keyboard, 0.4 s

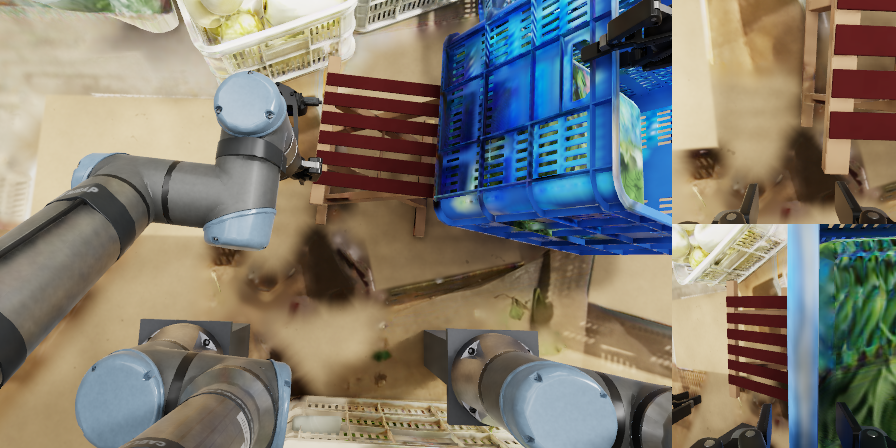R 373 534 318, -54 84 5, 83 55 -8, 48. L -87 734 200, 2 100 0, 100 -2 -8, 55. Camera 1113, 1 99 15, 100 -1 0

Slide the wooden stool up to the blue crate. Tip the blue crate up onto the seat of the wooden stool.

R> d34 r68 s2 L> x1
